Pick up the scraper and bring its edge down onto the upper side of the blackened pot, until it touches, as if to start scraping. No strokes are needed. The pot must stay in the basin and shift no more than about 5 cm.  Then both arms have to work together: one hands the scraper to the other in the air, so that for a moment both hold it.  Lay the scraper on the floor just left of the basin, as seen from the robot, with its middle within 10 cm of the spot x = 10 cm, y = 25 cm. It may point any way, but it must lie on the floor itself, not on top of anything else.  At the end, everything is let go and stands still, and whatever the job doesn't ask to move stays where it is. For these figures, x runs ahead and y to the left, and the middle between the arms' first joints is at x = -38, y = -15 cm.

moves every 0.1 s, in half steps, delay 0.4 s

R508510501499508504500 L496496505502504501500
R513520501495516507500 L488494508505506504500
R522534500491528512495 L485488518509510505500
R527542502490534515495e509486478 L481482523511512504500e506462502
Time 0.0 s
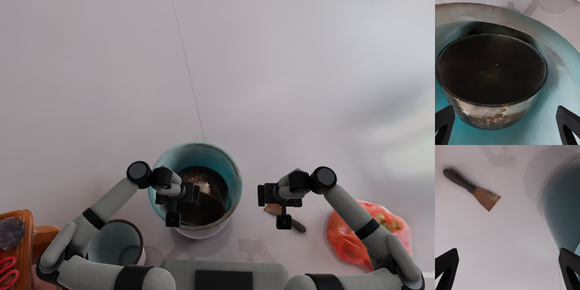C562 R551752327498600502400498501089e609696263 L470754327502600499400502504090e408698270

R535544503490538515494e509484478 L478482524511512504493e506456502
R536544501489536511500 L476476523512512507493
R530542501491534514495 L477480526512512507494
R530544501490536515500 L479484522511512506500
R530544501490536515495 L481484523511512504500e504476501
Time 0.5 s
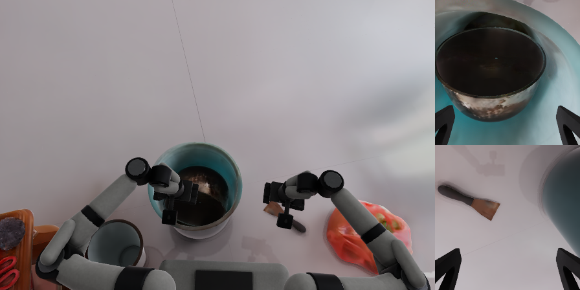C562 R555758327489599498403489521084e611695260 L468752330501600504401501512088e408696271

R528544500490536515500 L483482523511514504500e504474500
R527546497490536515495 L479480522511512506494
R529546498490538515500 L480484520511512506494
R527550495490538515495 L481484521511512504494
R526552493488536515500 L481486521509512504500
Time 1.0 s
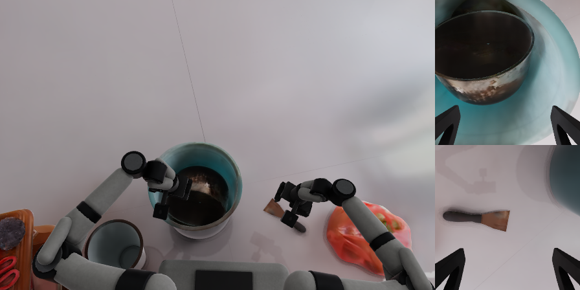C562 R564769328475597496417481553076e613695255 L463747336498599514403495524080e409691271

R526552493488536515500 L482490519509512505500
R525552497490538515500 L481490521509512505500
R526554495490538515495 L482488519509514504495
R526556493490536515495 L480490518509512504495
R526556493491536514495 L480492518509512505494e499502502
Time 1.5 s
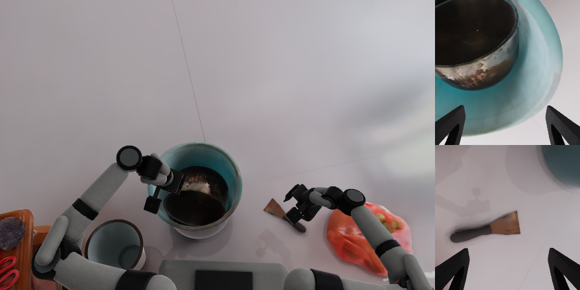C562 R571777329464593498438477575070e613696253 L460742341497597523406489532071e409689271

R524556494491538514500 L485492516509514505500e501504503
R520556493492536514500 L484484520511514506495
R522558493492536514500 L483482521511512504500
R520560493491538514500 L485492518507512505500
R515560493491538514500 L485494516507514505500
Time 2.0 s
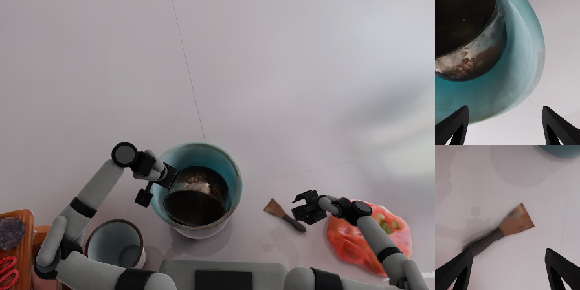C562 R578789330453588506468477592064e614700252 L455739346497595532410483541063e409692272

R513562494492536514495 L490496509506508502500
R515564495492538514495 L494500500
R512566492492538516500 L494506498
R511564493492536514500 L496504499e498480493
R510568495492536514500 L496502499e497474490
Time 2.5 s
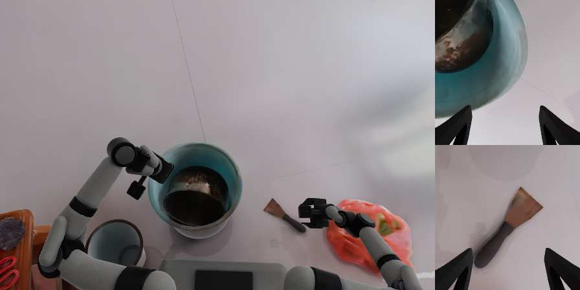C562 R586802330447583519505481598061e613706251 L452734352499591541416477550059e409694273

R509568499492538514500 L494496500
R504564501494536515500 L495494502
R499556502496530511500 L497502501
R496548500496524509500 Le501474492
R496528500498514506500 Le502468490
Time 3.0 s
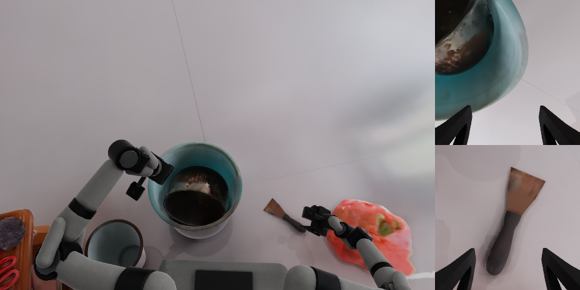C562 R591817329446578531538490592058e612716251 L452735351498592540416477550059e409692272

R497524501498510506500 L500494500
R499524504498512506500 L501494503
R494528500498512506500
R487526495496508505500 Le503474493
R494522500499508504500 Le504470491
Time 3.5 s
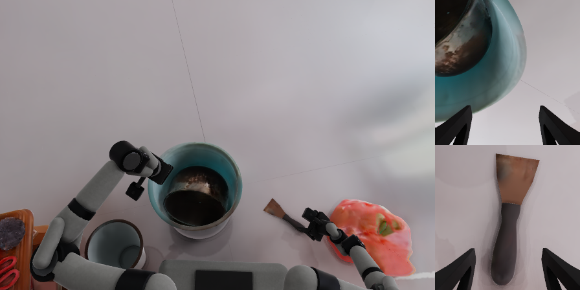C562 R593826329447576538553495585058e609724250 L451735351498591541416476549059e409689271

R497516503499508504500 L497494501
R496516500499510504500 L496494505
R494518500499508504500
R496518499499508502500 L498504499
R496512499 Le504478495
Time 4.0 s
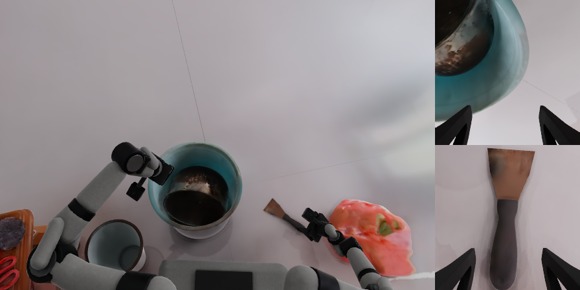C562 R593830329447575540559498581058e608728251 L452734351498591541417476550059e409686270

R496508499 Le504480495
R494506500 L499494502
R496504500 L499496502
R496504500 L501504498
R496506500 L501504498
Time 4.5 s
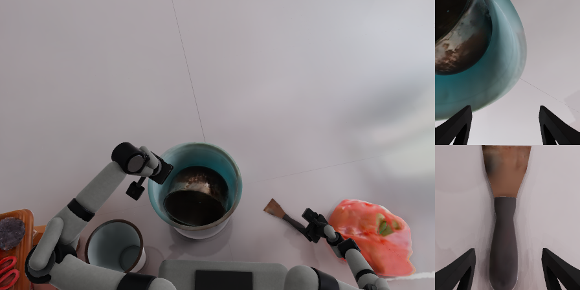C562 R592832329448575541561499579058e607730250 L452735351498592540416476550059e409684269

R496504500
hold
hold
hold
hold
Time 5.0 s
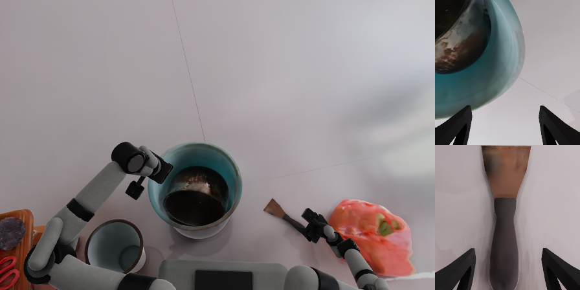C562 R592833329448574542562500578058e607730250 L451735351498591541416476549059e409683269

R501506498
R502510494
R500512494
R498512493499498502495
R498512495500498500495
R498512493
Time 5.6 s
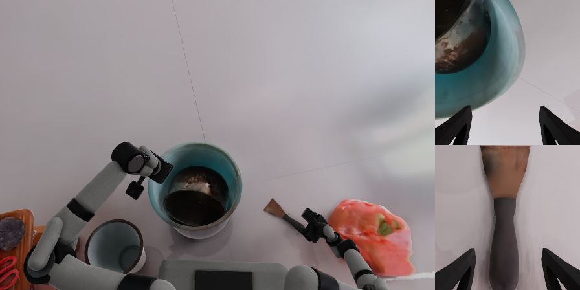C562 R592833329448574542563500578058e607731250 L452735351498591541416476549059e409683269

R495514492
R498516495
R497512497
R494512493
R494514493
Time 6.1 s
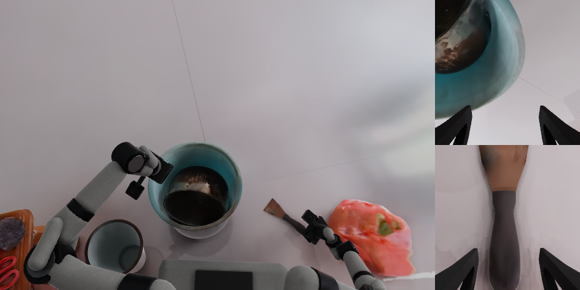C562 R593836328449574543564500577054e605733250 L452735351498591541416476549059e409683269

R495516492
R492514493
R493514495
R495512496
R493510495
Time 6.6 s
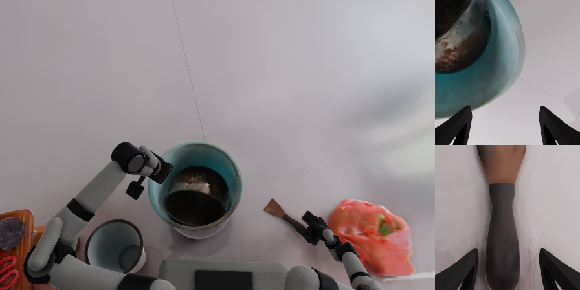C562 R594839328449574544564499576054e604736251 L452735351498591541416476549059e409683269

R491510495
R493510495
R493510495
R493508495
R493508495
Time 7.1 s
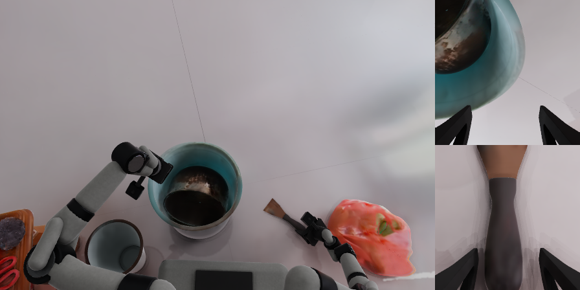C562 R593842328449574544564499576054e602738251 L452735351498591541416476549059e409683269

R494506493499496502460
R500500500500500500460
R500500500500500500460
R501502498500500500469
R499498497500498500469
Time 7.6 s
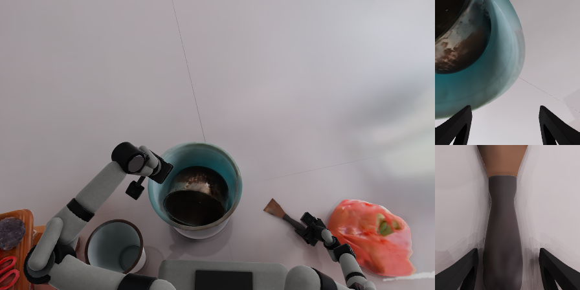C562 R593843328448574543564499577047e601740252 L452735351498591541416476549059e409683269

R499498497500498500469
R500472496
R500442496
R507406494498498499490
R512384496
R511372504499498497490
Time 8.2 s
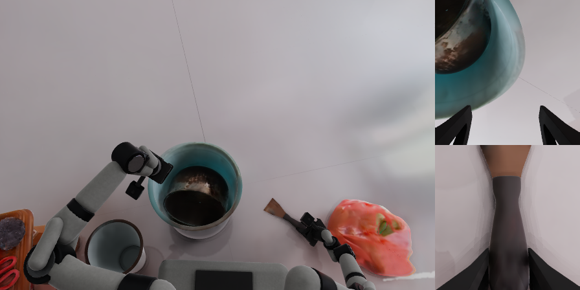C562 R593842328448573544564500577031e602738251 L452735351498591541416476549059e409683269

R507374505498498499490
R495378507497496501490
R486378508497496501490
R478378513497496503490
R473378515496494505490
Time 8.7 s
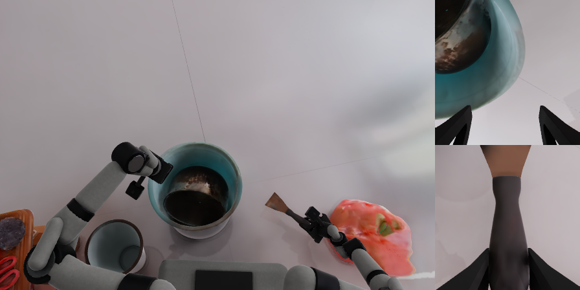C562 R591815328446573542564503577031e612714248 L452735351498591541416476549059e409683269

R463382518493492506490
R456386520493492506490
R448388523493490506490
R445390526493490508490
R439390532495490509490
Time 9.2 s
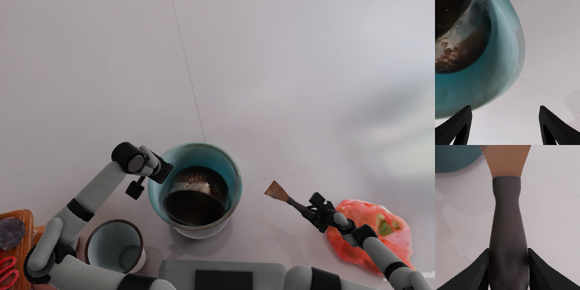C562 R585786331443572538562508578031e614692247 L452735351498591541416476549059e409683269

R433390535495488507490
R421402534494486504490
R413410533493484502490
R415430527492484499490
R421444523493486497490
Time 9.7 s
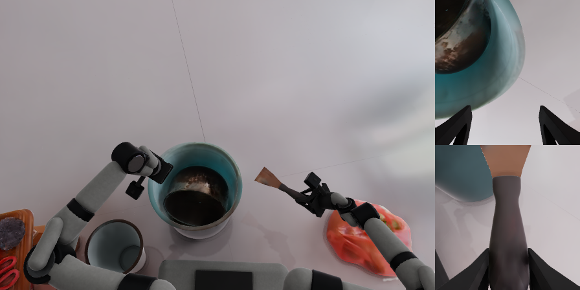C562 R573764337438572530558517580031e613683246 L452735351498591541416476549059e409683269

R445466515495488496490
R447472516497488492490
R442474518494486487490
R422472524493484485490
R418480520492482482490
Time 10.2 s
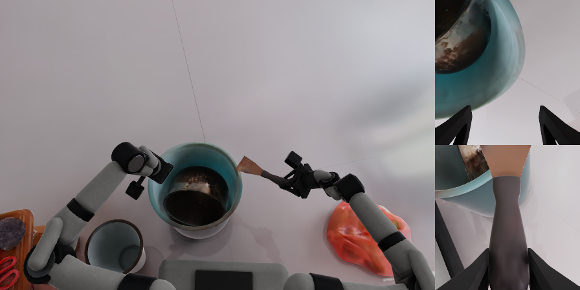C562 R554747343436575517550524583031e611688257 L452735351498591541416476549059e409683269

R417494516491480479490
R420498514490482477490
R422502515490482475490
R420504514493480474490
R429510512493482474490
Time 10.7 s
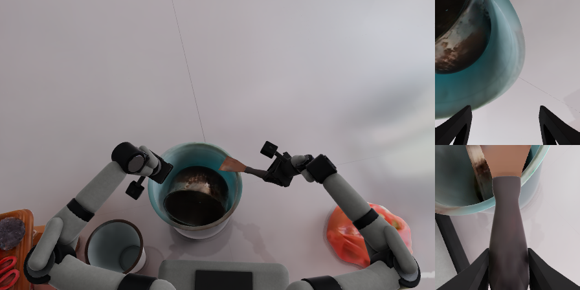C562 R542745348447585506546523586031e604693271 L452735351498591541416476549059e409683269

R441508510493484478490
R452506508494488481490
R473500505498494489490
R478500502499494491490
R483504504497494490490e463474512
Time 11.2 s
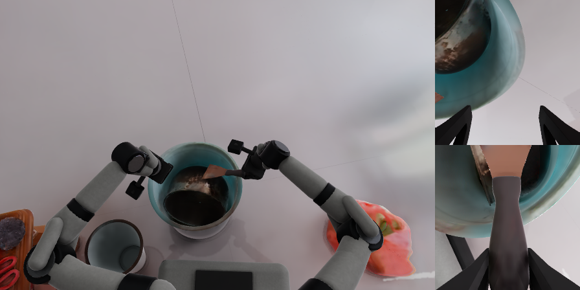C562 R525749351468594492539521589031e587690288 L452735351498591541416476549059e409683269

R481506504495494490490e459474512
R476500502498494493490
R480498501498494493490
R487504499498494493490
R489504500498496493490
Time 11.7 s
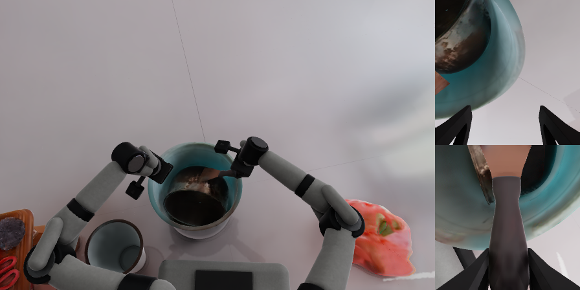C562 R519752352478597487538521590031e576686293 L452735351498591541416476549059e409683269

R489502502498496493490
R491500501498496493490
R496498499
hold
hold
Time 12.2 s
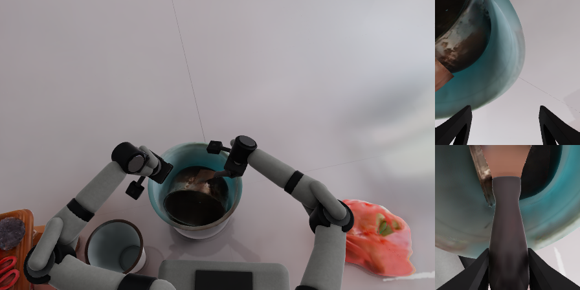C562 R515752353483597485536520591031e570684295 L452735351498591541416476549059e409683269

hold
hold
hold
hold
hold
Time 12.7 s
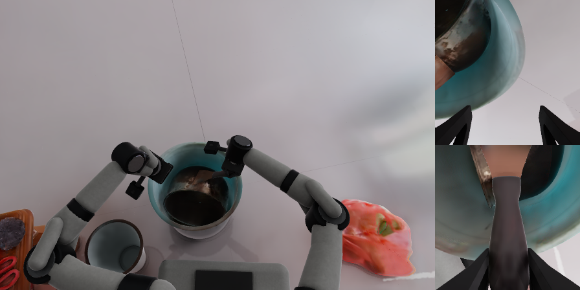C562 R514752353484598485535520592031e568684296 L452735351498591541416476549059e409683269

hold
R499506502
R499512502
R498512499
R498516499
R498518499
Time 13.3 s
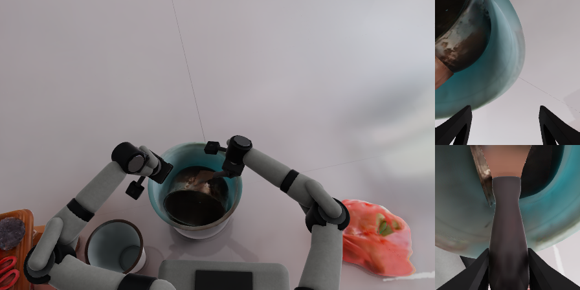C562 R514752353485598485535520592031e567684296 L452735351498591541416476549059e409683269

R497516501
R499516504
R499518504
R499516502
R499516502e496498500
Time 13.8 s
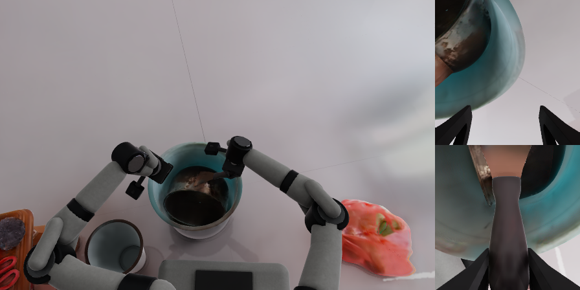C562 R514754353485598484535521591031e567685296 L452735351498591541416476549059e409683269

R500500500
R500500500
R499498504
hold
R496502499
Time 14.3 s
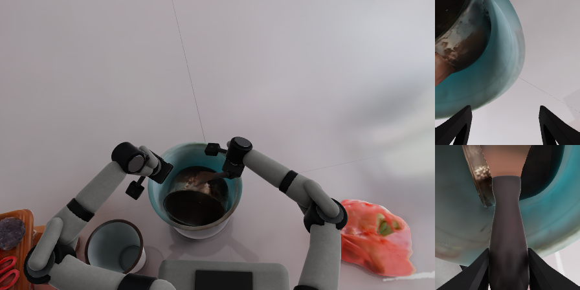C562 R514757353485598484535520592031e567685297 L452735351498591541416476549059e409683269

R496502499
R496490499504492506490 L513500499501504503500
R496476499509484510490 L526500499503506503500
R500466504516478515490 L545498500504508506500
R508460514521476519490 L556496500506510507500
R507462515522474521490 L561492502507512505500
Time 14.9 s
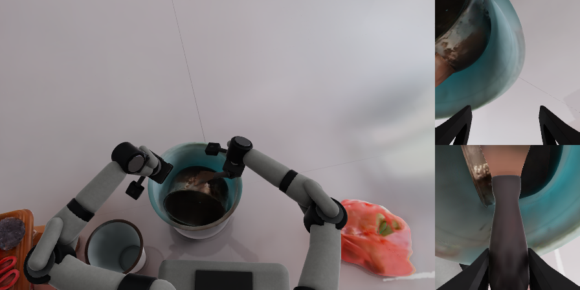C562 R514756353485598485534520592031e568684296 L452735351498591541416476549059e410683269

R506470517522474521490 L557490502509512505500e521480517
R507480515523474519490 L562494500507512505500e523478517
R508482518523474519490 L558488505508512507500
R509482521523474519490 L555486508510512508500
R509484523523474519490 L558494500508512507500
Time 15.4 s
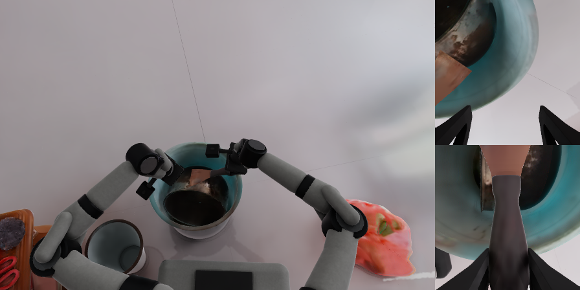C562 R513749354474596493509509599031e577682291 L462735351496590544421470554059e412682273

R507486520521474519490 L558498499506512507500
R506486519521474519490 L560494499507512505500
R507486520523474519490 L558494500507512505500e533480521
R507488522522474521490 L558496500506510507500e535478520
R509490523520476520490 L559488503508512507500
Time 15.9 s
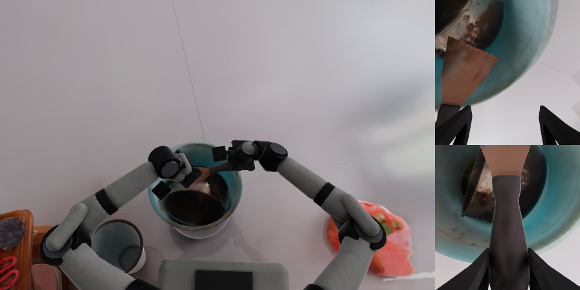C562 R513744358457590501480489597031e588685286 L477734351495586550430461560059e419678278

R510492523521476519490 L561488504509512505500
R507492520519476518490 L554496499506510507500
R506494517516480515490 L544500497504508506500
R505496515513486511490 L539494500505508504500
R498496506505490508490 L523496500
